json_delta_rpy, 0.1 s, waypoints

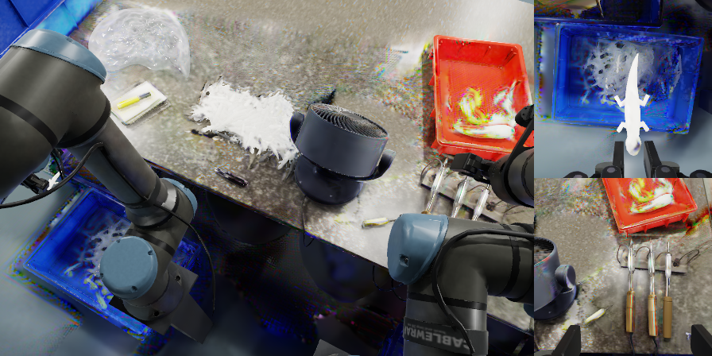R 379 -298 424, 48 3 -87, 3 -100 -1, 88. L 84 689 11, 0 -1 -100, 9 -100 1, 19. Camera -69 -102 1022, 42 21 -88, 45 -89 0

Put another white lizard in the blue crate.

{"left": {"position": {"x": 0.0, "y": 0.8, "z": 2.9}, "rotation": {"roll": 0.5, "pitch": 0.0, "yaw": -0.4}, "grip": 0.28}}
